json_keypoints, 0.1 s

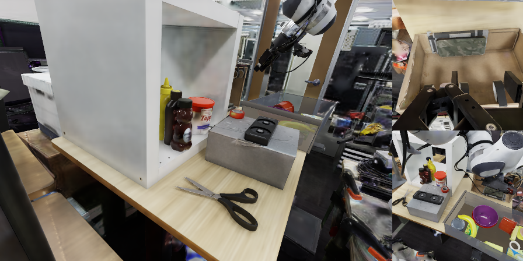R 557 -349 245, 55 -3 -84, 11 99 3, 60. Camera 310 588 313, 46 -79 -40, -84 -54 10
{"arm": {"points": [491.3, -345.0, 345.4, 552.5, -388.4, 243.6, 561.0, -309.1, 246.2]}}

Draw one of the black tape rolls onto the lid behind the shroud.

{"arm": {"points": [524.7, -416.8, 339.1, 596.9, -460.9, 245.0, 602.6, -380.7, 246.1]}}
